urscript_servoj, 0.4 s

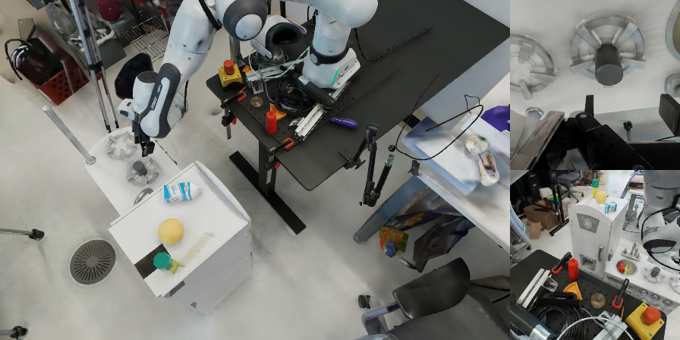R joints -14 67 1 -88 46 175 -55, 686 -223 452, 37 -3 -93, 8 100 0, 65. Camera 715 552 1535, -27 -36 -89, -80 60 0
servoj([-0.2530, 1.1628, 0.0100, -1.5350, 0.8074, 3.0576, -0.9606])
rq_move(67)

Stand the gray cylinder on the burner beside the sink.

servoj([-0.2509, 1.1695, 0.0085, -1.5286, 0.8071, 3.0594, -0.9587])
rq_move(68)
